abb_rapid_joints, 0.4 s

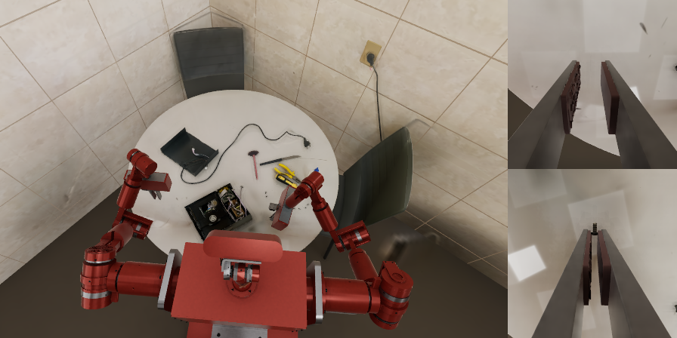R joints 145 -92 -122 -85 45 118 -25, 339 -96 53, 2 27 -96, 97 -25 -5, 4. L joints -121 -78 109 -111 -31 137 -33, 387 411 79, -4 -1 -100, -2 -100 1, 16. Camera -119 -17 1225, 51 2 -86, 7 -100 3
T_ROB_R: MoveAbsJ [144.7,-91.5,-121.6,-84.9,44.7,118.2,-25.2], vmax, fine, tool0;
T_ROB_R: g_MoveTo 4.2;
T_ROB_L: MoveAbsJ [-121.5,-78.4,109.3,-111.1,-30.7,136.9,-33.0], vmax, fine, tool0;
T_ROB_L: g_MoveTo 15.7;

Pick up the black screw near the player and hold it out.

T_ROB_R: MoveAbsJ [144.3,-90.0,-113.9,-79.8,44.2,110.4,-47.3], vmax, fine, tool0;
T_ROB_R: g_MoveTo 0.0;
T_ROB_L: g_MoveTo 14.4;
